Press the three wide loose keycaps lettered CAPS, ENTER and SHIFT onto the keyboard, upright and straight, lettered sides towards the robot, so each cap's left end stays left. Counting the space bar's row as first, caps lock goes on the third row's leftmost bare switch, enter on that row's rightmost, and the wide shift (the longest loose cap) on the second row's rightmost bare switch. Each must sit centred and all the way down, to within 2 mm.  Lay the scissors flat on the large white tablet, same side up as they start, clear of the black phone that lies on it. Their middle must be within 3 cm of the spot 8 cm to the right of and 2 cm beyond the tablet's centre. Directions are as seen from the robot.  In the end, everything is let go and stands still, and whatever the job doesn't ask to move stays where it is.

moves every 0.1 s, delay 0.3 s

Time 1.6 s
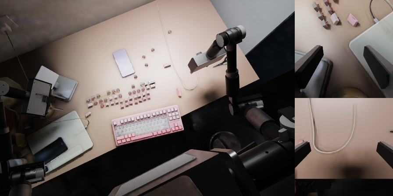C577 R566735343499600502590500543082e604722290 L399736296551586492483501401048e374697218

L528526496495530494500
L523526491496518496500
L519522488497506499500
L512518489
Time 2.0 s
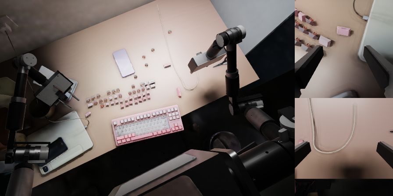C577 R566735343499600502590500543082e604722290 L410745296546577457431501428048e383682239

L508514491
L505508495
L502504497
L501502499
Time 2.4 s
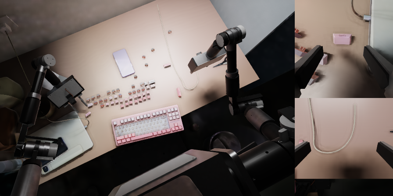C577 R566735343499600502590500543082e604722290 L416753292542575449423500436048e391682244

L502502499
L502502499
L501502499
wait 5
L503505497500501500495
L506509494501502500495
L507511492
L506512491
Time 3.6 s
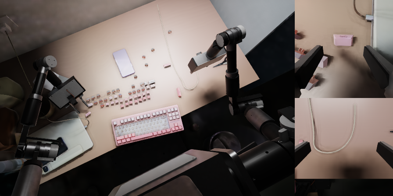C577 R566735343499600502590500543082e604722290 L417755291542575449423500437045e391684242

L505510493
L504508494
L502504497
hold
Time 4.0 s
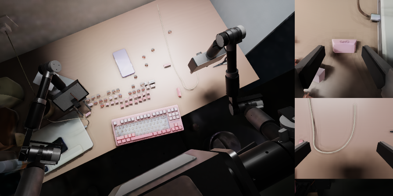C577 R566735343499600502590500543082e604722290 L420759289542575449422501438044e391688240

L500501500500500500495
L500501500500500500495
L500500500500500500491
L500500500500500500495
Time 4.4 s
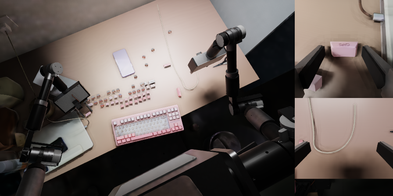C577 R566735343499600502590500543082e604722290 L421760287542575449422501438042e391689238

L500500500500500500491
L500500500500500500495
L500500500500500500491
L500500500500500500495
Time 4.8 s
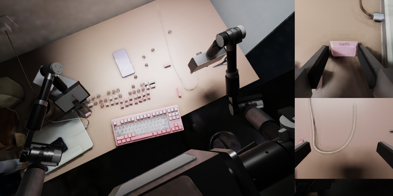C577 R566735343499600502590500543082e604722290 L421760288542575449422501438031e391689238

L498493502500500500491
L497486505500500500495
L498479509502501502495
L500473511504502503495
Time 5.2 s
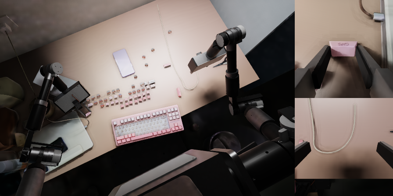C577 R566735343499600502590500543082e604722290 L421760288542575449422501438029e391689239

L512477508509506506505
L522482505514509510500
L533487494518511511500
L538490486520512512500
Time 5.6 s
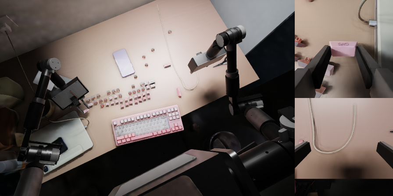C577 R566735343499600502590500543082e604722290 L421751291537580452420500440029e390689239

L541494479522512512500
L542495474523513511500
L543497469523513509500
L544498466523513508500e522534470
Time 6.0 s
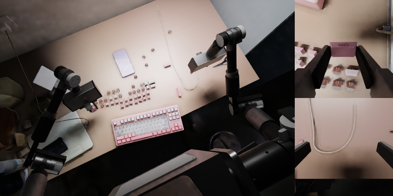C577 R566735343499600502590500543082e604722290 L438744288511597478411500455029e392700230

L539503464519511507500e530537465
L537507464515509504500
L526510469510506502500
L520515469504503499500e558534437
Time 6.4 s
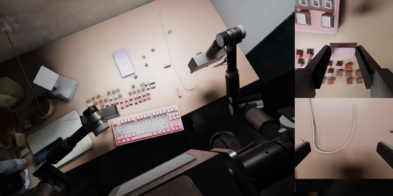C577 R566735343499600502590500543082e604722290 L453743277497600508405500470029e398711218

L511511479e537519457
L507509485
L502504493
L501501498e506502495
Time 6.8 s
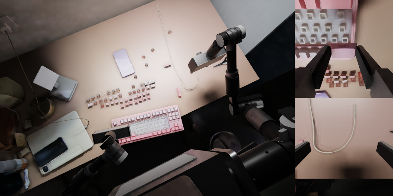C577 R566735343499600502590500543082e604722290 L462747265494597522402499478029e419727196

Le506501497
hold
hold
hold
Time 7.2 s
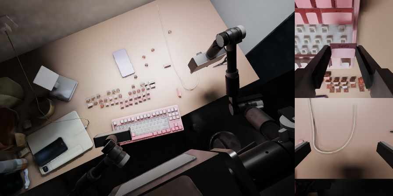C577 R566735343499600502590500543082e604722290 L463748262495598521402500478029e423729191

L501502498
L501504495
L502505494e519504483
L502505495e525505480
L504506493
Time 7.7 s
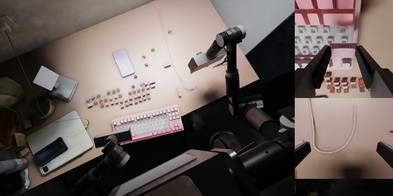C577 R566735343499600502590500543082e604722290 L463749262495598521403500478029e424729190

L503505494
L501502497e511501492
Le512500495
hold
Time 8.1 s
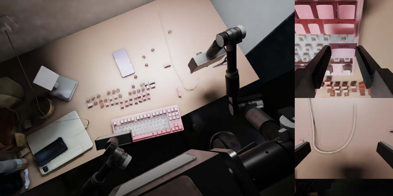C577 R566735343499600502590500543082e604722290 L464751260495598521403500478029e429730184

hold
hold
L500504501
L500507501
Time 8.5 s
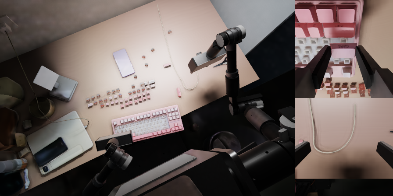C577 R566735343499600502590500543082e604722290 L464751259495598521402500478029e432731182

L500508500e513501490
L500508500e517501488
L501508499
L501508500499500500500
L500504500
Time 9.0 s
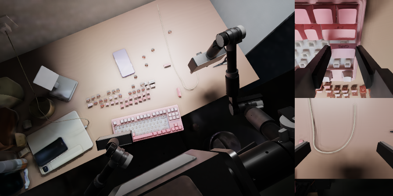C577 R566735343499600502590500543082e604722290 L464754260495597522402499478029e433731179

Le507500497
Le507500497
hold
hold
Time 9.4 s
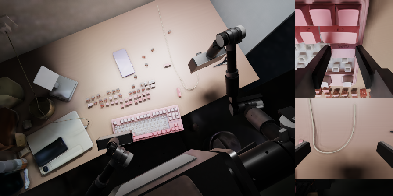C577 R566735343499600502590500543082e604722290 L464755260494598521402499478029e435731178

hold
hold
L500500500500500500514
L500498500500500500511
L500496499
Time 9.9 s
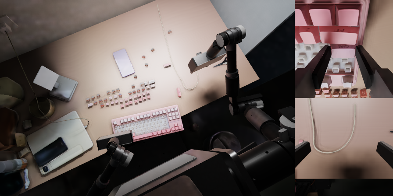C577 R566735343499600502590500543082e604722290 L464756260494598521403499478029e437731177

L501496499e513499497
L501491499e516498498
L502487498
L501488499
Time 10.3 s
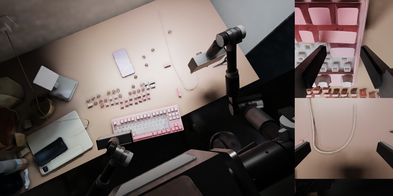C577 R566735343499600502590500543082e604722290 L464755260494598521402499478040e437731177

L500491499
L500495500
hold
hold
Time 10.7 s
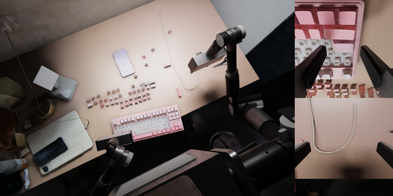C577 R566735343499600502590500543082e604722290 L464751259495598521403500477040e441730177

hold
R492501503 L499494506
R484502507500501500500 L497489512500499500500
R470503512500503500488 L497485516499490500500
R459505517500504501488 L498482518498481500500
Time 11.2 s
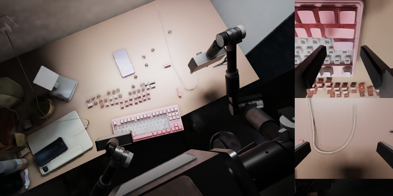C577 R565736343499600502590500543082e602722290 L464749260495598521403500478040e443730180

R449508520501503501486 L501484516498471498495
R444510522501504500488 L503487513497464497495e524487526
R447514520500504501492 L504491509497461497491e504490531
R451518519500503501494 L503492509498459497495
